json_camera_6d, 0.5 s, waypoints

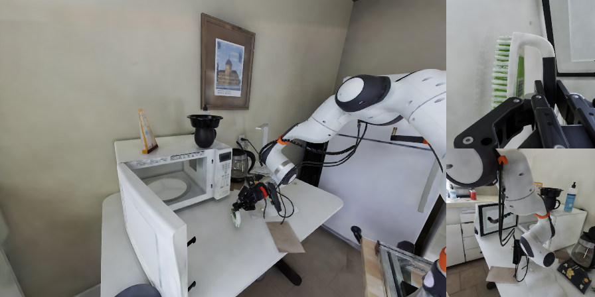R 59 268 736, -85 43 -32, -34 -89 -31, 18. Camera 553, 4 -96 -29
{"arm": {"position": [0.059, 0.268, 0.736], "rotation": [0.414, 0.155, -0.897, -0.335, -0.890, -0.309], "gripper": 0.018}}

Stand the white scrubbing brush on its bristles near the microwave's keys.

{"arm": {"position": [0.054, 0.290, 0.747], "rotation": [0.432, 0.195, -0.881, -0.287, -0.896, -0.339], "gripper": 0.000}}
